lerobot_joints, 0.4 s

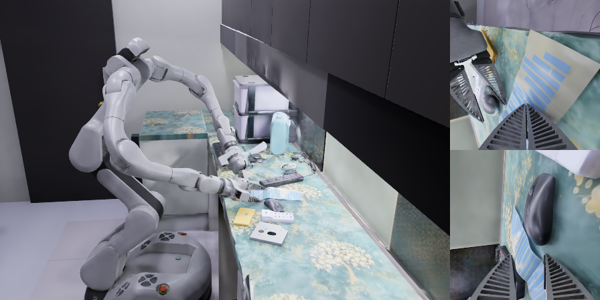R joints -40 -53 -45 -94 135 -6 0, 593 -101 34, 72 57 -40, -31 -25 -92, 49. L joints -14 50 109 -98 27 -1 -3, 526 -24 15, 40 -68 -62, -32 53 -79, 0. Camera 618 -1758 854, -11 93 -34, 99 12 0
{"right_j1.pos": -40.5, "right_j2.pos": -53.2, "right_j3.pos": -44.6, "right_j4.pos": -93.6, "right_j5.pos": 134.9, "right_j6.pos": -6.2, "right_j7.pos": -0.1, "right_grip.pos": 41, "left_j1.pos": -13.6, "left_j2.pos": 50.4, "left_j3.pos": 108.7, "left_j4.pos": -97.8, "left_j5.pos": 27.2, "left_j6.pos": -1.0, "left_j7.pos": -3.3, "left_grip.pos": 0}

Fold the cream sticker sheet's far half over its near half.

{"right_j1.pos": -37.7, "right_j2.pos": -51.3, "right_j3.pos": -45.2, "right_j4.pos": -90.2, "right_j5.pos": 134.9, "right_j6.pos": -7.7, "right_j7.pos": -0.9, "right_grip.pos": 42, "left_j1.pos": -13.6, "left_j2.pos": 50.4, "left_j3.pos": 108.7, "left_j4.pos": -97.8, "left_j5.pos": 27.2, "left_j6.pos": -1.0, "left_j7.pos": -3.3, "left_grip.pos": 0}
